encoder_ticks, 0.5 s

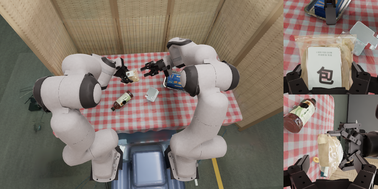R joints -3 25 6 -116 68 100 85, 520 -5 212, -22 92 -33, -7 32 94, 72. L joints 22 8 -29 -136 -62 137 81, 510 89 175, 12 -67 -73, -99 -16 -1, 67. Camera -136 11 1120, 47 0 -88, -1 -100 0
2013,2331,2114,731,2819,3182,3014,72,2304,2142,1723,501,1338,3603,2964,67

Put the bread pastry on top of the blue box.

2013,2331,2114,731,2819,3182,3014,72,2295,2110,1717,475,1331,3620,2930,67
